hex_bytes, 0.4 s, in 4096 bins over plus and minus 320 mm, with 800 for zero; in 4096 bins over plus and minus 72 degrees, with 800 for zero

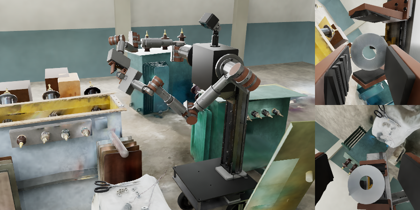R -245 444 1764, -6 63 -78, 72 57 41, 60. L -222 448 1742, -63 -12 77, 50 -82 28, 29. Camera 978, 0 34 94, 100 0 0

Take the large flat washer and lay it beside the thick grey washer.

7FB7FE8008048017FB630800800800800800800A51
